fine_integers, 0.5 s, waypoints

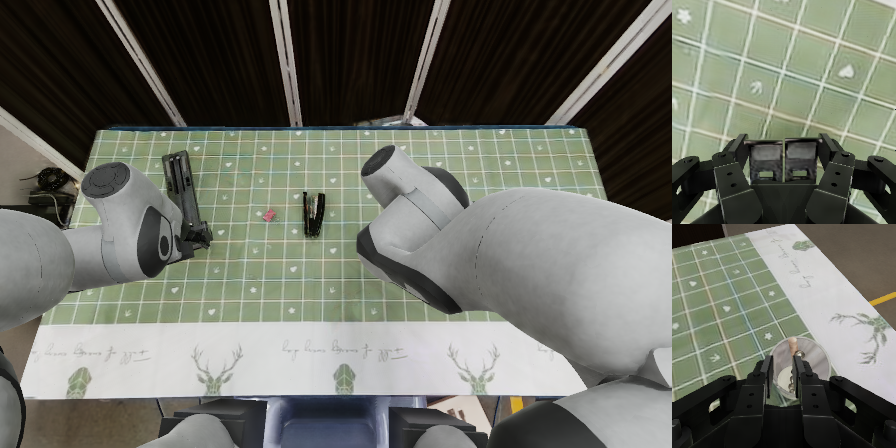R 384 -281 129, -30 -62 -72, -91 40 3, 19. L 415 322 69, 0 0 -100, -34 94 0, 60. Camera 177 -26 860, 36 2 -93, 4 -100 0
38375,-28126,12922,13414,-20360,5059,1866,41488,32174,6913,5464,-30908,-57,6021

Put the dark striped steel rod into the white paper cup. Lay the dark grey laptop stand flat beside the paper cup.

40517,-25023,14100,17026,-18406,2544,1865,40308,23932,7464,4855,-31060,27,2029
